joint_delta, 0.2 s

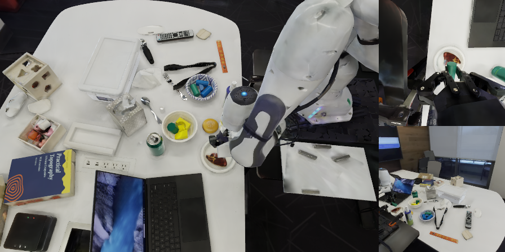R joints 39 29 4 -149 76 182 46, 313 183 113, 2 4 -100, 99 16 3, 29. Camera 416 544 994, 4 -45 -89, -100 -8 0

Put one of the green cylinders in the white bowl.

R552457373479318423564472
